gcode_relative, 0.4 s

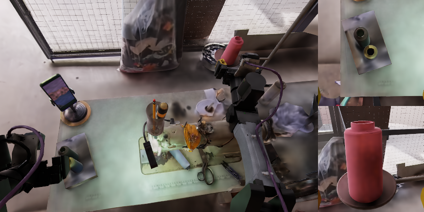R 548 -383 365, 96 -27 -2, -27 -96 0, 93. L 268 269 306, 47 -2 -88, 0 -100 2, 93. Camera 106 -7 852, 50 -11 -86, -13 -99 5

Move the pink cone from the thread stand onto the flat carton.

T1 G91 G1 X39.6 Y-10.4 Z-2.3 A0.2 B-0.2 C0.1 S93.0
